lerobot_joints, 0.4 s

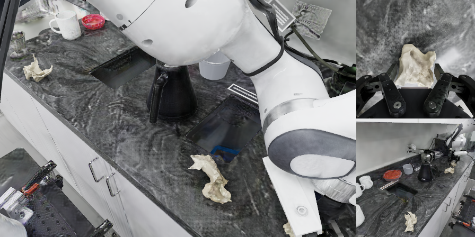R joints -30 34 -17 -103 13 135 -14, 455 -467 18, 0 0 -100, -66 -75 0, 74. Camera 117 -432 557, 52 47 -72, 67 -74 0
{"j1.pos": -30.0, "j2.pos": 33.6, "j3.pos": -17.1, "j4.pos": -103.4, "j5.pos": 13.3, "j6.pos": 135.4, "j7.pos": -14.2, "grip.pos": 83}

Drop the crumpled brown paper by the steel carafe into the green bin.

{"j1.pos": -30.0, "j2.pos": 33.6, "j3.pos": -17.1, "j4.pos": -103.5, "j5.pos": 13.4, "j6.pos": 135.6, "j7.pos": -14.3, "grip.pos": 23}
